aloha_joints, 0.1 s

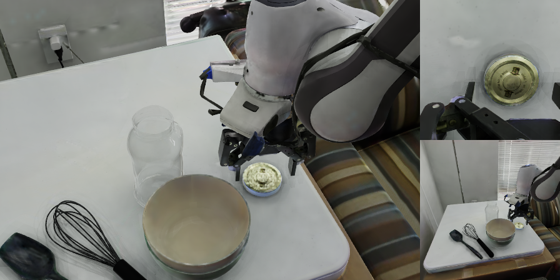R joints -20 46 18 -114 -31 155 -114, 579 3 22, 0 0 -100, -72 -70 0, 88. Camera 329 478 683, 41 -54 -74, -80 -61 0
[-0.351, 0.801, 0.319, -1.995, -0.536, 2.707, -1.990, 1.00]

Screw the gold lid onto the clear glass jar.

[-0.348, 0.820, 0.313, -1.980, -0.544, 2.711, -1.995, 1.00]
